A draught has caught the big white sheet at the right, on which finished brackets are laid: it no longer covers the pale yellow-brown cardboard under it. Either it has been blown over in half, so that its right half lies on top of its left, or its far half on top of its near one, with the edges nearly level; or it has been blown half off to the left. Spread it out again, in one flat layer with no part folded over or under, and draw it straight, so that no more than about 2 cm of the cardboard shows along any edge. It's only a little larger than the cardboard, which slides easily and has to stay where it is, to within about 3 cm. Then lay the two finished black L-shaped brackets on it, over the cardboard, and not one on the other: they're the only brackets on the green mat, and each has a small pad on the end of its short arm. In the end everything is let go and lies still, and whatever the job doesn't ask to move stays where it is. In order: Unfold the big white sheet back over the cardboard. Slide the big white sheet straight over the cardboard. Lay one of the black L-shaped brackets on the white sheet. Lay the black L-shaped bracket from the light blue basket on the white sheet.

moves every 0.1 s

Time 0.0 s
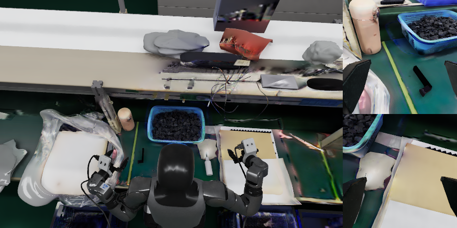C559 R579724341475561575596503529082e580717275 L443727332543526587590493457082e454737270

R504505489497494496500
R508510477494487492500
R511510472493483488500
R512507473495482487500
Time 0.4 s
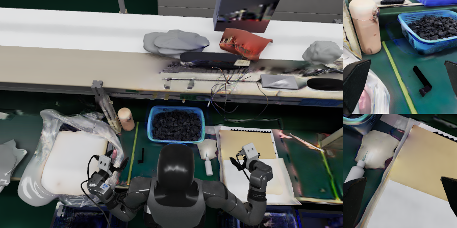C559 R581729332470570565590499543082e580712267 L443727332543526587590493457082e454737270

R512507473495482487500
R513508472495481487500
R513508472494481487500
R513509471494481487500e498478482
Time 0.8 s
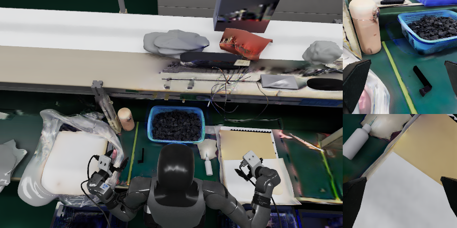C559 R586733322468580551578491562082e579708260 L443727332543526587590493457082e454737270

R514510470493482487500e498476483
R512509472494481488500
R511508474495481489495
R513511470493482488495
